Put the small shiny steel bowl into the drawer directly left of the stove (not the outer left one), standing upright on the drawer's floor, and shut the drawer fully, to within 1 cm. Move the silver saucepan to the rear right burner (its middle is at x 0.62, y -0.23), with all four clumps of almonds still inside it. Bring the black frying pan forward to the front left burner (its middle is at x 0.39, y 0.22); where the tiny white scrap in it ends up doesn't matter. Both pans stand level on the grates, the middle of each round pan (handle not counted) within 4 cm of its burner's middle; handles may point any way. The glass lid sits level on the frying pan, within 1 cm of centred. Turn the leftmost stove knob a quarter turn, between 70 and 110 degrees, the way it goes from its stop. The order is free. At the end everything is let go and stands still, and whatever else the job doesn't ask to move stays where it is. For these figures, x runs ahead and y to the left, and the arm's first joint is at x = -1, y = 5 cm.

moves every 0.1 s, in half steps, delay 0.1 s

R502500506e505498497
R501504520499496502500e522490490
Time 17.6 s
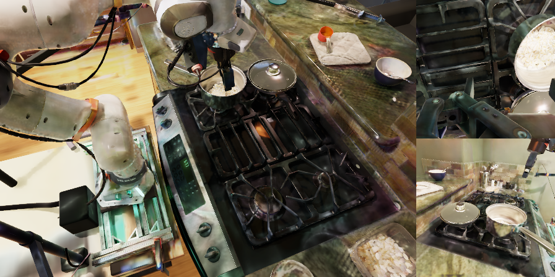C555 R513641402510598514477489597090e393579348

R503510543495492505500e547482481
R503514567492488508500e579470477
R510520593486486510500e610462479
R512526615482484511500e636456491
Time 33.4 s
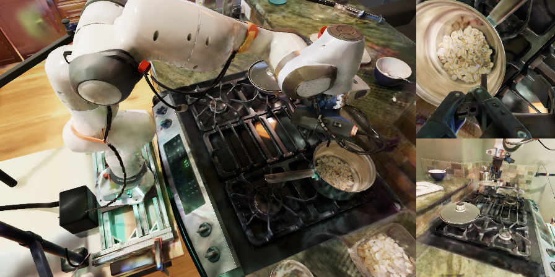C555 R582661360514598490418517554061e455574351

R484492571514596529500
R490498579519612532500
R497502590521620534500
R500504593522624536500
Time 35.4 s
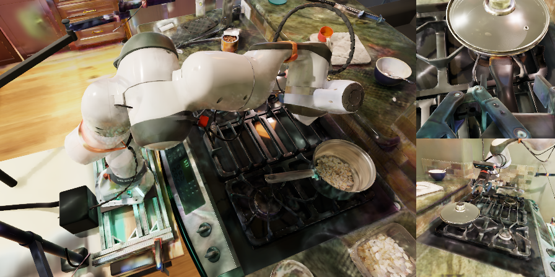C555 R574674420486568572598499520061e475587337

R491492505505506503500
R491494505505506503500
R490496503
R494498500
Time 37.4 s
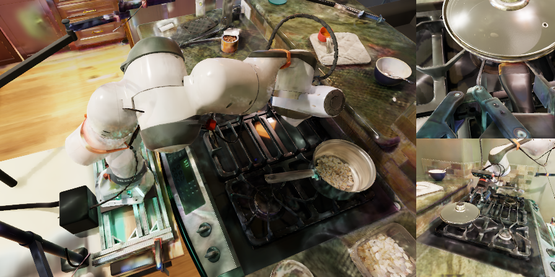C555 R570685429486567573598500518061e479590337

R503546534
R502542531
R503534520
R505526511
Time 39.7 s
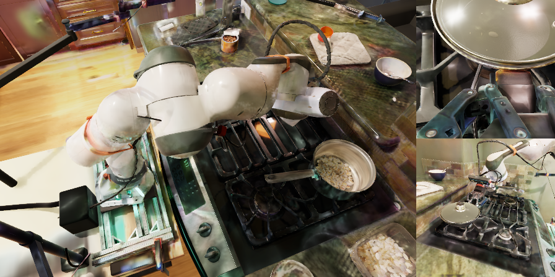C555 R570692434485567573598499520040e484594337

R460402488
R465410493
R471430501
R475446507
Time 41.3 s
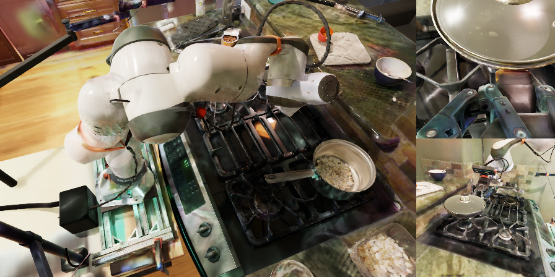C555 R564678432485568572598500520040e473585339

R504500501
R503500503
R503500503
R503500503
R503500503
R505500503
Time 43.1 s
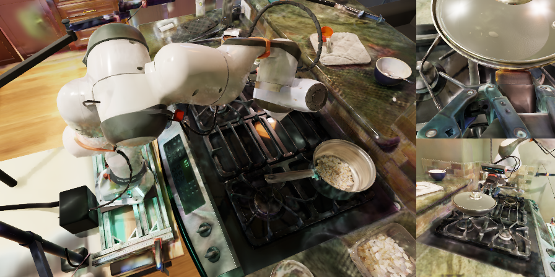C555 R551673427483563576597496524040e462581334

R338540427487492506490
R338538429491492506490
R353536438495492505490
R366528447502492506490
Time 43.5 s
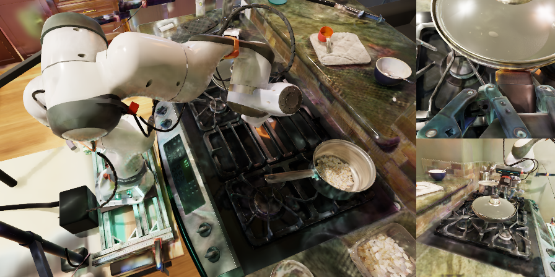C555 R531676418481568570596498529040e444576332

R398538467503496505490
R427550482506498507490
R448558493503500505490
R464564497
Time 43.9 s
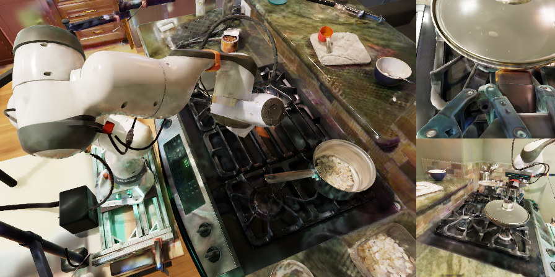C555 R520680412479567571595497531040e437577326

R471564501
R474564503
R476562502500500506490
R476558502500500506490
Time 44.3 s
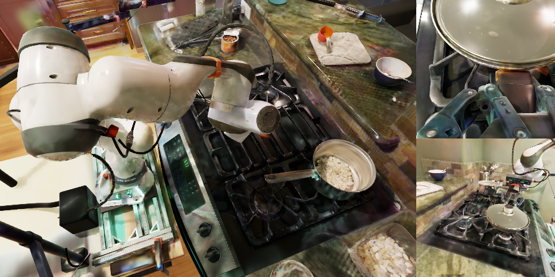C555 R519685412479567571595497531040e438578326

R477548500498502507490
R477536500498502507490
R477530500500502506527
R477526500500502506527
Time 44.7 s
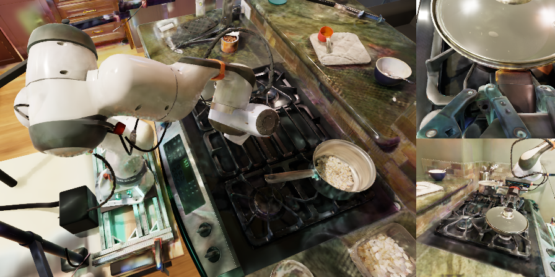C555 R519689412479568571595497532040e441578327

R477524500500502506527
R474526496498500507520
R474530495495500505512
R476530494495500505500
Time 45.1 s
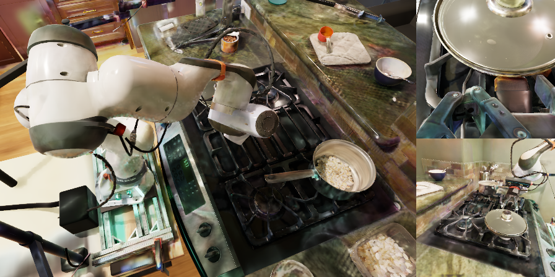C555 R519688413479566572595497531065e441578327

R483524492
R494518493
R500512494
R500508494
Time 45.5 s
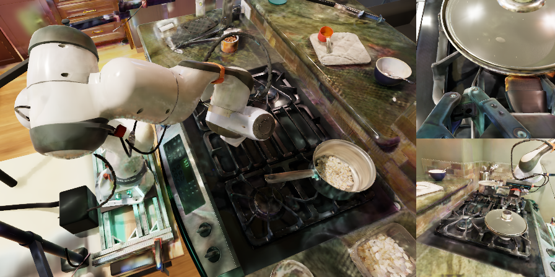C555 R516691413477566572595499531067e441578326

R500508494
R501506496
R501504496
R499504496
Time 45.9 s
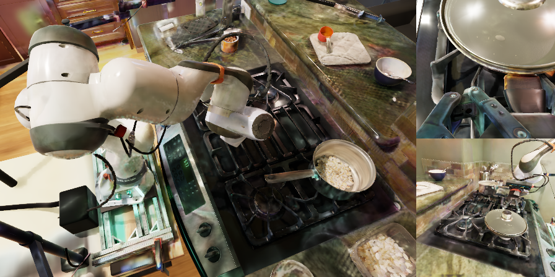C555 R516691413478566571595499531067e441578326

R499504496
R499502498
hold
hold
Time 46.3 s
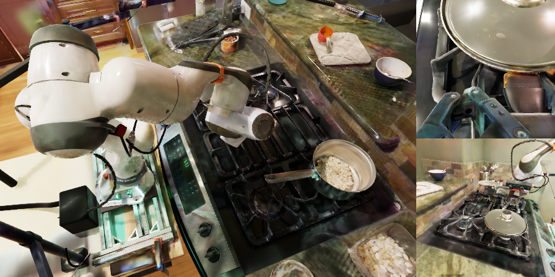C555 R516692412478567571595499531067e442578327

hold
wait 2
R501486498
R504476493
R507444481
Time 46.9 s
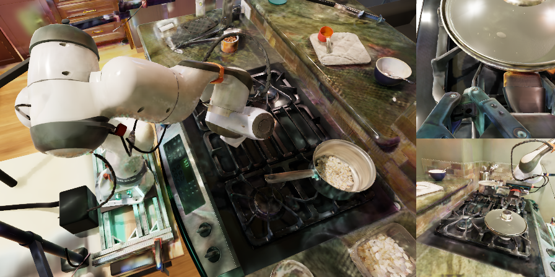C555 R516692412477568570595500531067e441578327

R511412470
R490378472503488497474
R471354477503476495474
R420382511499452490476
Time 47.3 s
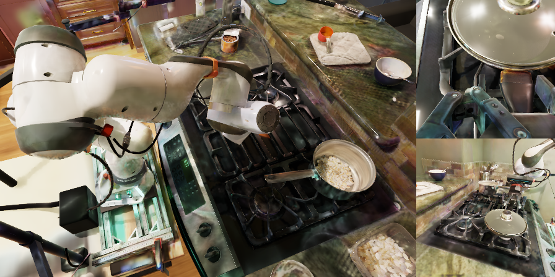C555 R517683408476570567594500533059e435578325

R379418543496434485486
R348458565491420482495
R334482575489414480500
R332500576487408474500
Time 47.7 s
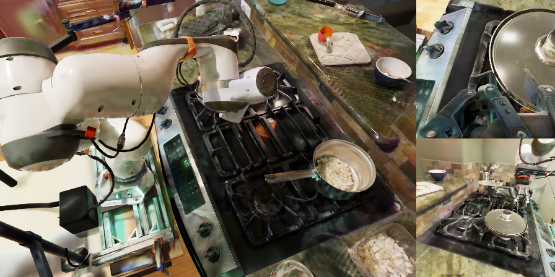C555 R501672414462575554579496561040e428580321

R335510571488404470500
R346524558488402464500
R356534549489402459500
R373550536490404455500
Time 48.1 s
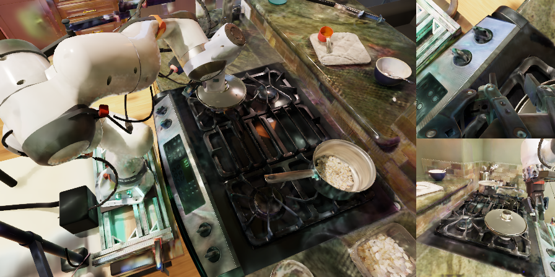C555 R477675426457586525541494591040e430579322

R388562532493408450500
R401572526496410445500
R409578522496412445500
R422572519495420452500
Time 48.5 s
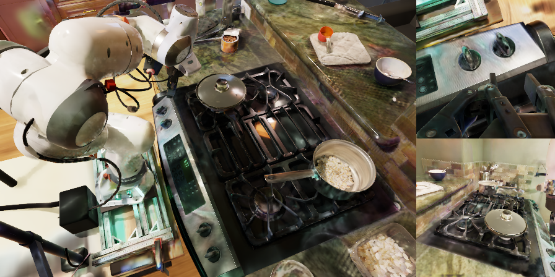C555 R460685431476597502495497600040e432578325

R434566516495430458500
R456548512496448470500
R472534510499462480500
R486518508499478490500
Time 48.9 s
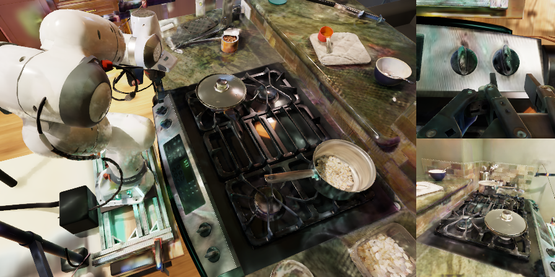C555 R450695433499600495463504593040e432576329

R493508506499488496500
R497502505500492500500
R497498505500494500500
R497498505
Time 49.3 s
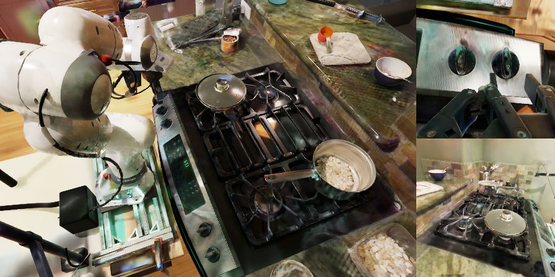C555 R449697433502600494458506591040e432575331

R497498505
R497498505
R499498502
hold
hold
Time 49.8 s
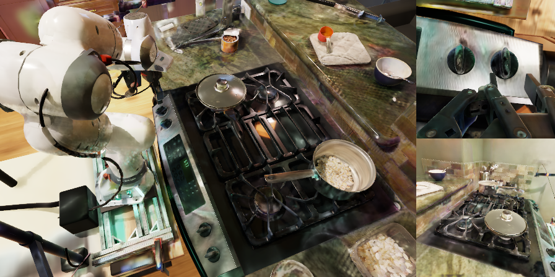C555 R449697433503600495456506590040e432575331

hold
hold
R498510501
R496520501501500498500
R496542499
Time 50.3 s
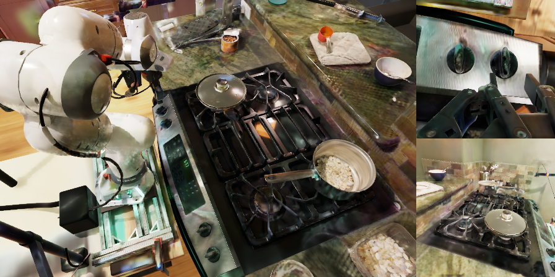C555 R449697434503600495455506589040e432575332

R495560495503500495500
R497572490
R503576487500504494500
R507566488499506496500
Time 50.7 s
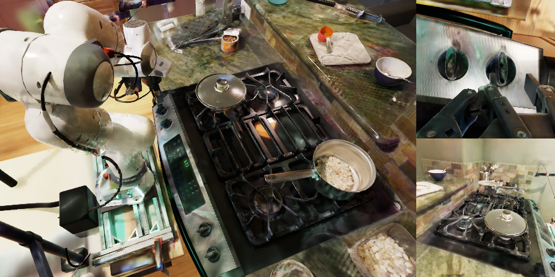C555 R447704434504600497454505588040e432573337

R510554489499506496500
R510536491499506496460
R511520493501506496460
R509510494501506498463
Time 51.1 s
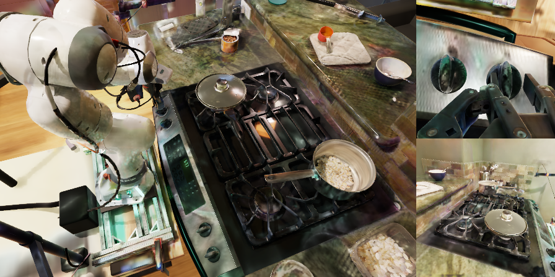C555 R447711434504600496453506588033e433571345

R509504494501506498473
R507502494501506498481
R503498497503504497487
R503498497503504497487
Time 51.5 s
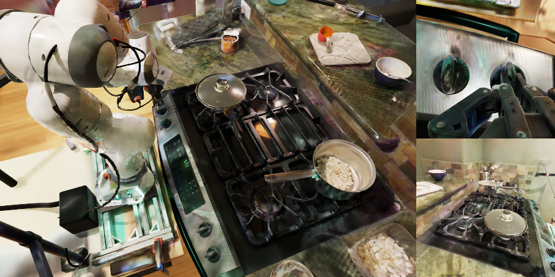C555 R448712433505600495454507588014e432571346

R503498497503504497487
R503498497503504497490
R503498497503504497490
R503498497504504499490
hold
R503498497499498498490
R503498497495492497490
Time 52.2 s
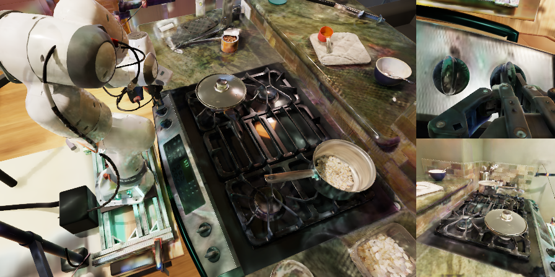C555 R448712433505600496455506589014e432571345

R503498497486476495490
R503498497480464493490
R503498495466444488490
R505498495455432487490
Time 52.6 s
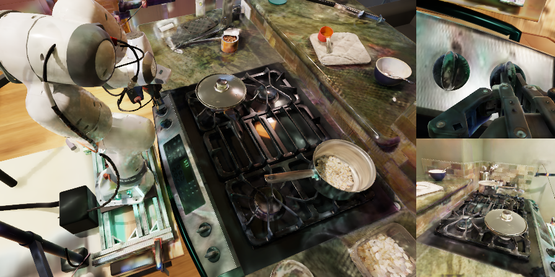C555 R448712433509599494447510584014e432571347

R504498493448424485490
R506498492444420484490
R506498492442418482490
R506496492442418482490
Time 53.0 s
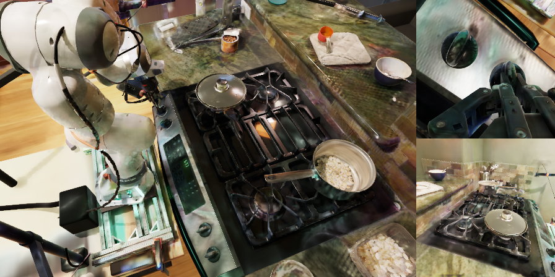C555 R448712433523596481422529555014e432570355

R508496492441418480490
R509496494441420480490
R509496494443420480490
R509496494443422480490
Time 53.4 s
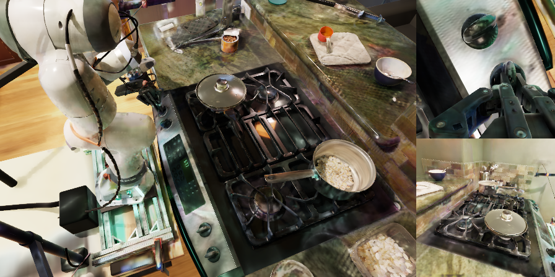C555 R449712433542587474412546511014e431570365

R511494493447430481490
R511494493452440482490
R511494493461456486490
R509494494470468487490
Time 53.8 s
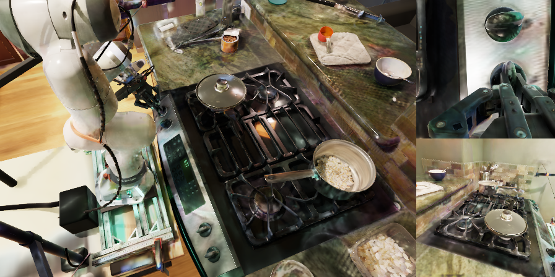C555 R449712433558578475419551471014e429570371

R509496494477482492490
R509496494481490493490
R509496494484494494527
R509496494486496493527
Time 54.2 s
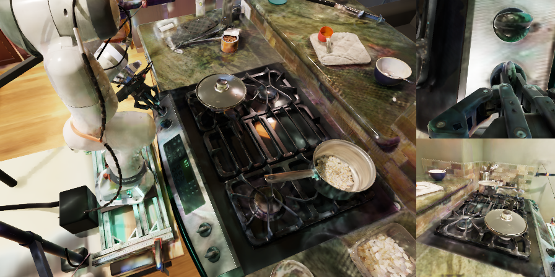C555 R449712433562575477424551460014e428570372

R509496494486498495526
R507496496489498497518
R502496501491498498509
R501496502494500500500
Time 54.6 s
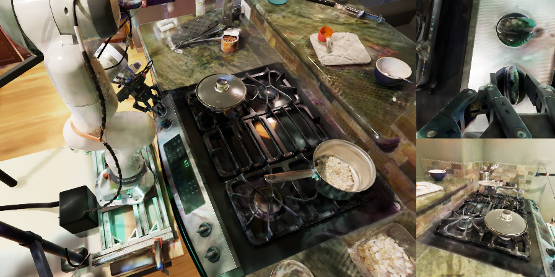C555 R450711432564572475426551457040e428570374

hold
hold
R497500497
R497500497
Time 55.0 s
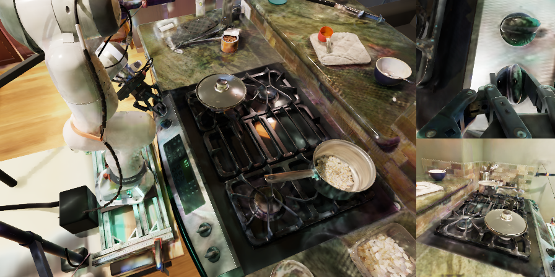C555 R450711433565571474426551456041e428571375

R495500495
R497500497
R497500497
hold
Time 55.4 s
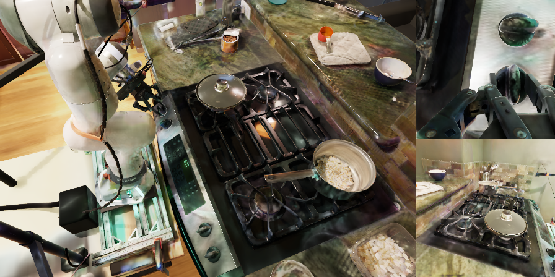C555 R450711433564572473426550456041e428571375

hold
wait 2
R495488497
R491478496502498499500
R471462514509490504500
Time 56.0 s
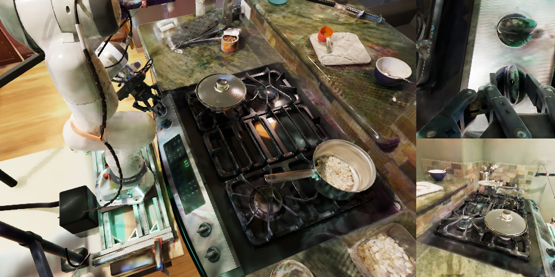C555 R450711432564572473425550456041e428571375

R454448531516482506500
R436464571530470511500
R426486602540462516500
R423522622542460524488
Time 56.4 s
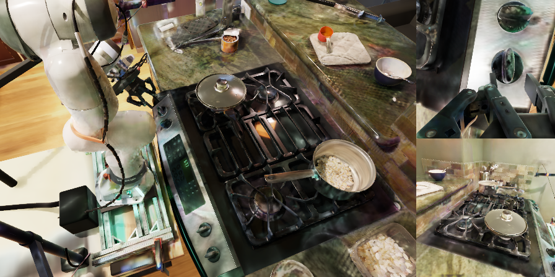C555 R442706439563576484427551454041e428570369

R426550625541462529488
R429586608532474535491
R432618593523484541500
R439642580515496541500
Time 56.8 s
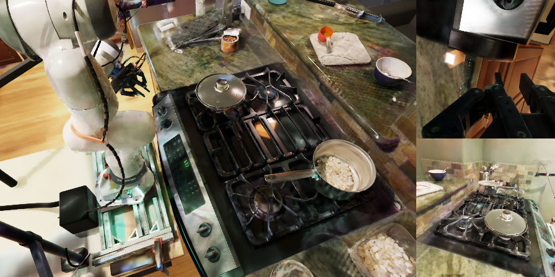C555 R430711457551585512429550450028e427571372

R443656575510504539500
R458640575516508514500
R471620576522512490500
R482586571529512469500
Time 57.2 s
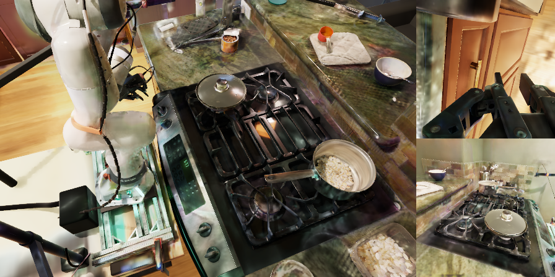C555 R425728467541589519423545454028e426576391

R488556563532510456500
R493532560534508450500
R496522557534508448500
R500520554534508450500
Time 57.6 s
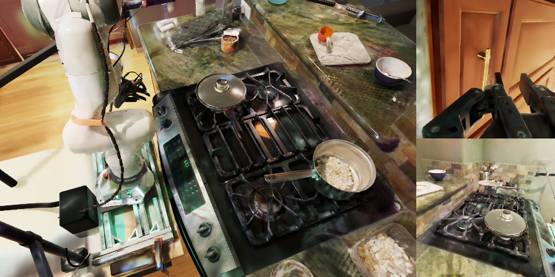C555 R425734475561574527434567466028e418584406

R503522551534508450500
R501526543527504460500
R501530535521502470500
R501528527514500484500
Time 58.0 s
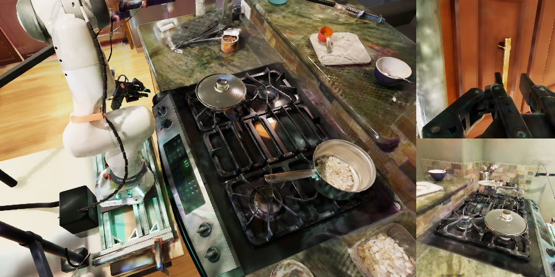C555 R426734481579552533453586479028e407593413

R501522520511498493500
R502516514508498498500
R501512510506496500500
R498512507504496501500
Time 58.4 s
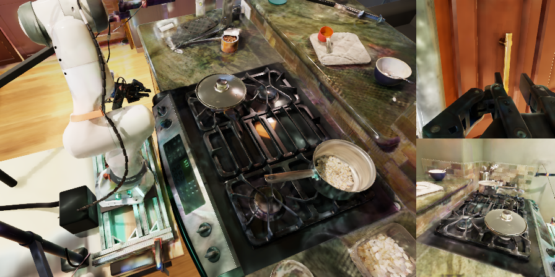C555 R426735483582546533457589483028e404597416

R497514505
R499514502
R498512501
R498508501
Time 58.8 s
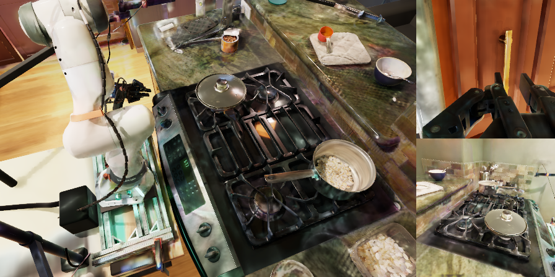C555 R426736484582545535458589484028e404598417

R496504501
R496502501
hold
hold
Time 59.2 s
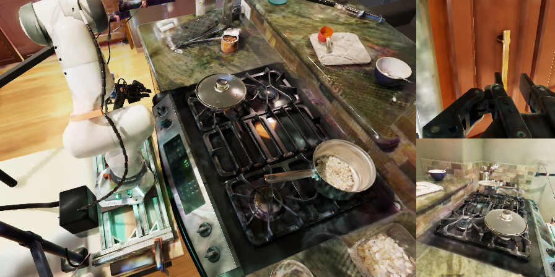C555 R426737484582545536458589484028e403599417

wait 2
R507506502
R514510507
R533520516
R549528522
R561536527
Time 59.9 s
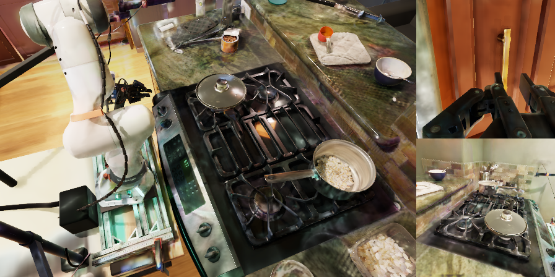C555 R427737485582545536458589484028e404599418

R565538526
R556534522
R544530519
R526520514
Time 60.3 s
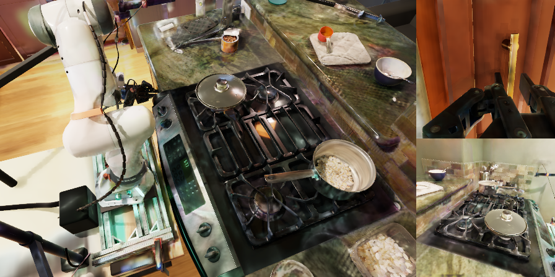C555 R436742488582545536458589484028e406602421

R515512509
R500500500500500500500
hold
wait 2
R502500499500500500472
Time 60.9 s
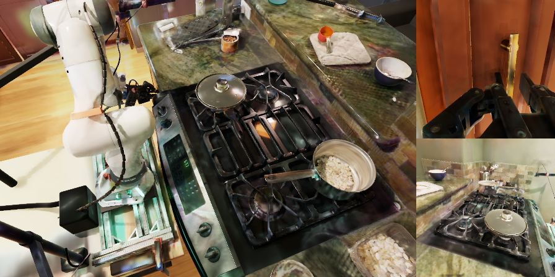C555 R436743489582545536458589483028e406603422

R504502501500500500472
R504502501500500500475
R504502501500500500485
R495502497499500502491
